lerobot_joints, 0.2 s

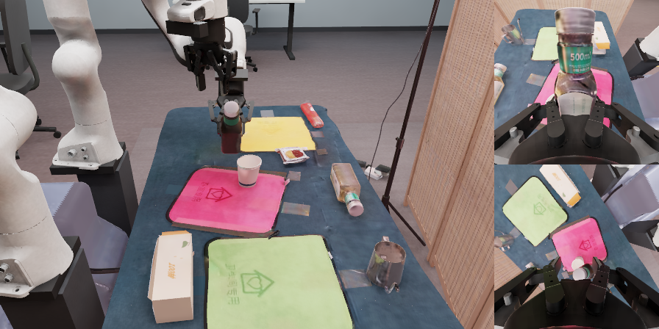R joints 2 -21 23 -130 8 112 103, 407 -44 363, 3 0 -100, -80 60 -3, 58. L joints 7 0 -14 -142 -55 130 80, 448 83 185, -3 -64 -77, -100 0 3, 50. Camera 447 -876 659, 4 85 -52, 100 -5 0
{"right_j1.pos": 2.0, "right_j2.pos": -20.8, "right_j3.pos": 22.6, "right_j4.pos": -130.4, "right_j5.pos": 7.7, "right_j6.pos": 112.2, "right_j7.pos": 102.6, "right_grip.pos": 68, "left_j1.pos": 6.9, "left_j2.pos": 0.4, "left_j3.pos": -13.6, "left_j4.pos": -141.7, "left_j5.pos": -55.3, "left_j6.pos": 129.6, "left_j7.pos": 79.7, "left_grip.pos": 59}

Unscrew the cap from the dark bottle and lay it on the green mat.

{"right_j1.pos": 0.8, "right_j2.pos": -5.6, "right_j3.pos": 30.3, "right_j4.pos": -113.1, "right_j5.pos": 3.3, "right_j6.pos": 108.3, "right_j7.pos": 127.3, "right_grip.pos": 68, "left_j1.pos": 11.5, "left_j2.pos": 5.1, "left_j3.pos": -9.5, "left_j4.pos": -139.6, "left_j5.pos": -72.5, "left_j6.pos": 114.2, "left_j7.pos": 96.0, "left_grip.pos": 35}
